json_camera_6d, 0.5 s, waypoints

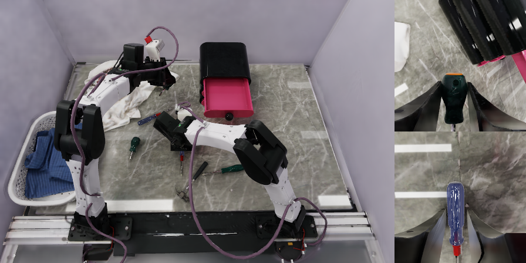R -58 54 942, -2 -1 100, 100 0 2, 31. L -107 -204 931, 63 -27 73, 78 22 -59, 35. Camera 860, 2 -50 -86
{"right": {"position": [-0.058, 0.054, 0.942], "rotation": [0.000, -1.000, -0.007, 1.000, 0.000, 0.021], "gripper": 0.031}, "left": {"position": [-0.107, -0.204, 0.931], "rotation": [0.006, -0.937, -0.349, 0.780, 0.223, -0.585], "gripper": 0.035}}

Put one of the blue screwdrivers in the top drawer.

{"right": {"position": [-0.058, 0.046, 0.916], "rotation": [0.004, -1.000, 0.004, 1.000, 0.004, 0.026], "gripper": 0.000}, "left": {"position": [-0.107, -0.204, 0.931], "rotation": [0.007, -0.936, -0.352, 0.780, 0.225, -0.584], "gripper": 0.000}}
